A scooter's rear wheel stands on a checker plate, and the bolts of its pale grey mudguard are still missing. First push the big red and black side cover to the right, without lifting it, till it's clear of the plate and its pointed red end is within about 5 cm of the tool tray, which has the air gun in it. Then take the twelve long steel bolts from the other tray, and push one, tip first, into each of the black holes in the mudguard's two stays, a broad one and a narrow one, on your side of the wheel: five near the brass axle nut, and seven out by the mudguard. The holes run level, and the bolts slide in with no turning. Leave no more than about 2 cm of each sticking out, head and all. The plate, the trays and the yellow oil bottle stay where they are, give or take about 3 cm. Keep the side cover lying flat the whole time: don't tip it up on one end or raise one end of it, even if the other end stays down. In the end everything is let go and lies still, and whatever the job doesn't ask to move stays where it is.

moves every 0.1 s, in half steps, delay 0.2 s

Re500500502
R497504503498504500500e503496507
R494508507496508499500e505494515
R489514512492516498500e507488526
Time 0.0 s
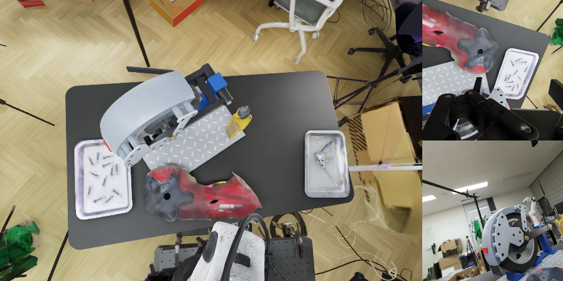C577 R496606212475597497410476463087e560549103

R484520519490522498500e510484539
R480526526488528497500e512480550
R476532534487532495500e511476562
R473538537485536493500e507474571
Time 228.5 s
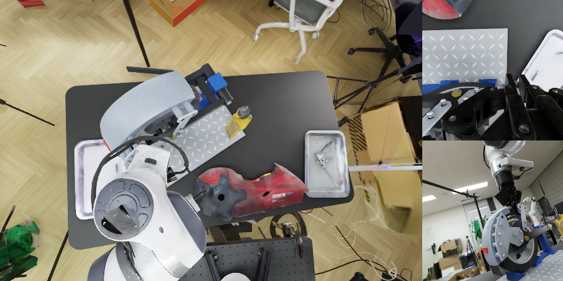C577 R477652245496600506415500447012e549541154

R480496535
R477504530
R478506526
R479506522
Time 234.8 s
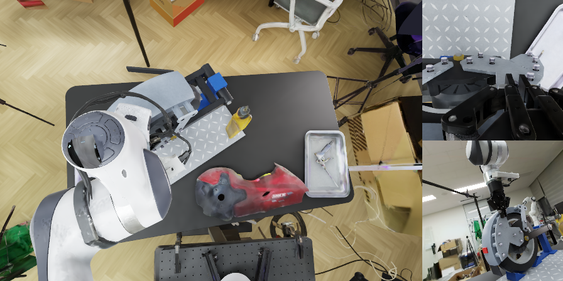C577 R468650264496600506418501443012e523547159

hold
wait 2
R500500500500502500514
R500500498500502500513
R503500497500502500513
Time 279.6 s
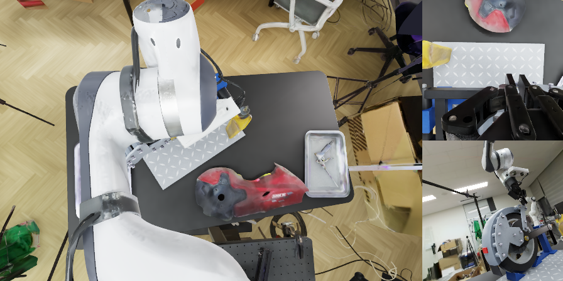C577 R502640280514597479417500444012e515558178

R485502513521500515490
R490502508519500514490
R490500506516500512490
R490500508514500511490
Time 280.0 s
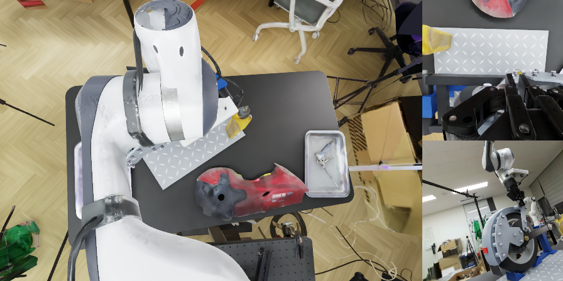C577 R500641284510598486418501443012e516557177

R490500508512500509490
R490500508513500507490
R490500508511500506490
R490500508511500506490
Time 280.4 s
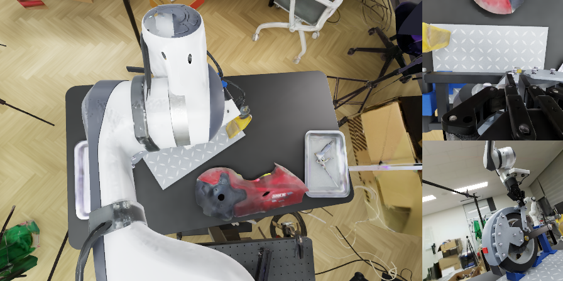C577 R500641284508599488418500443012e517555176

R490500508511500505490
R490500508511500505490
R490498508509500504490
R490498508509500504490
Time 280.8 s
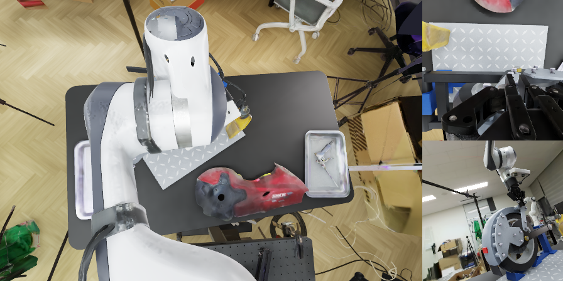C577 R500641284507599489417499443012e518555175

R490498508508500502490
R490498508508500502490
R490498508508500502490
R492498508506500501490
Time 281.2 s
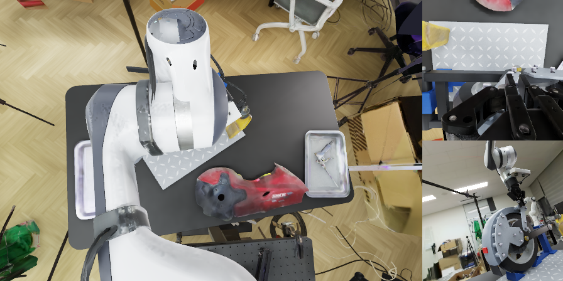C577 R500641284506599490417499443012e518554175

R492498508506500501490
R494498507506500501490
R497500505506500501490
R494500509506500501490
R494500511506500501490
R494500511506500501490
R494500511506500501490
R494500511506500501490
R494500511506500501490
R494500511506500501490
R494500511506500501490
R494500511506500501490
R494500511506500501490
R494500511506500501490
R494500511506500501490
R494500511506500501490
R494500509506500501490
R494498507
R494498511505500503490
R491498512505500503490
R491498512505500503490
R491498512505500503490
R491498512505500503490
R491500512
R491498512
R491498512
R491500512
R491500512
R494498509500500498490
R494498507497500495490
R494498507495500495490
R495496505492500492490
R495496505492500492490
R497498505493500494490
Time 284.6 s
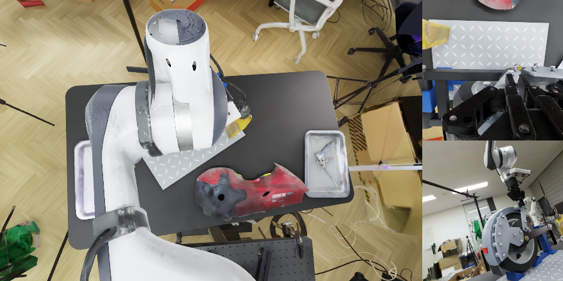C577 R499641284506599491418500443012e518554174

R497498503493500496490
R498498502495502497490
R498498500495502497490
R500498500495500497490
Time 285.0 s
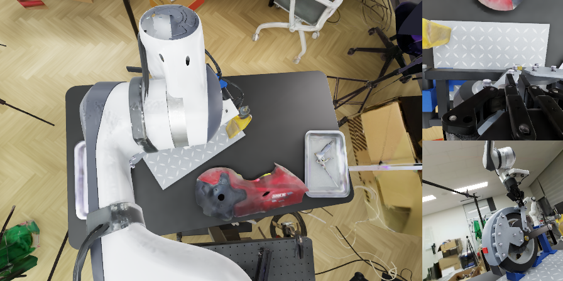C577 R499641285508599490418501443012e517555175

hold
hold
hold
hold
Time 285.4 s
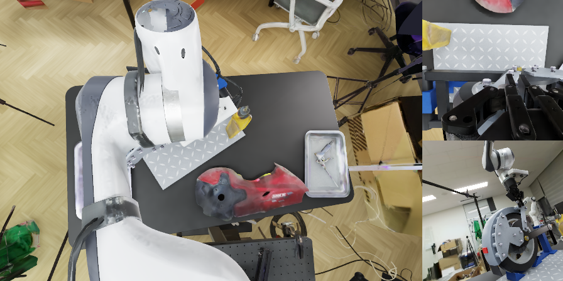C577 R499641285509599488418500443012e516557177

hold
hold
hold
R503500497500500500514
R503500495500500500513
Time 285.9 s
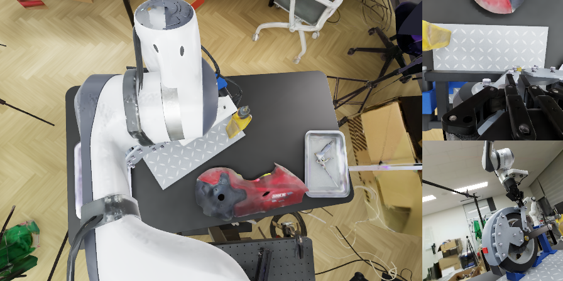C577 R499641285509599487418500443012e516557177

R506500493500500500513
R508500490500500500506
R521500468
R536500448
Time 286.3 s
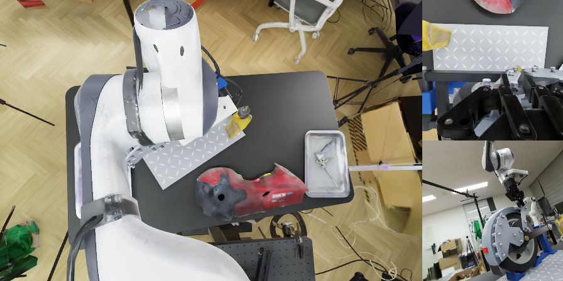C577 R499641285509599487418500443025e516557177

R544492432512500509500
R544484421523500515500
R529470414533500526500
R515464405534500532500
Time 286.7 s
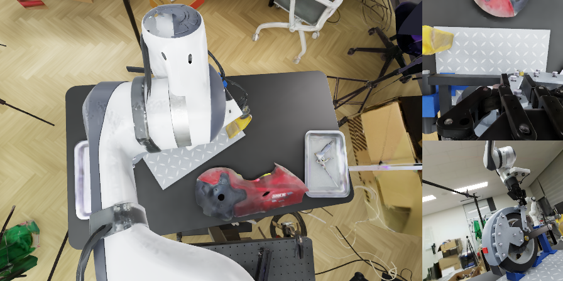C577 R502641283510599488418501443025e517555175

R496460405535498536500
R483460410537498539500
R473458416536496541500
R468458421539494539500
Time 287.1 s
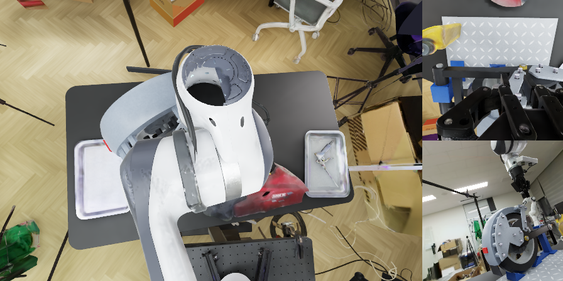C577 R508632278501600509417506445025e541543159

R469454426537494537500
R473452429536496532500
R478472440524496524500
R482494451513496515500
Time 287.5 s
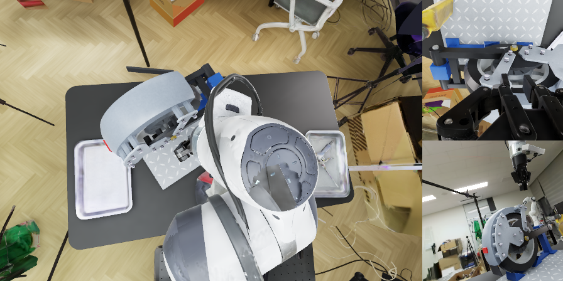C577 R505622272485595528416503445025e564542147

R485512464507496508500
R487522475
R488526481
R491524484
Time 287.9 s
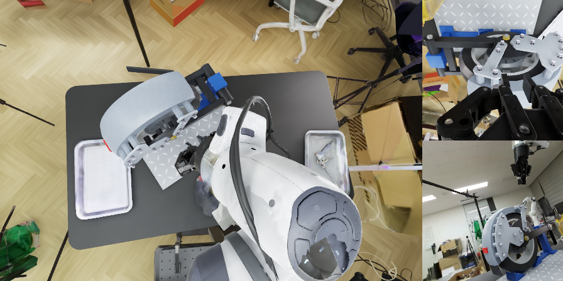C577 R504617267478591535417501444025e574544140

R494514489
R497504493
hold
R500496500
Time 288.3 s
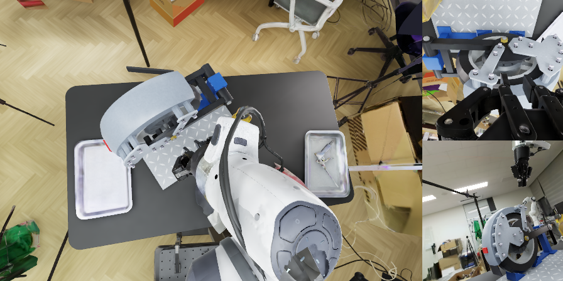C577 R503621265478591535417501444025e575544140

hold
hold
hold
hold
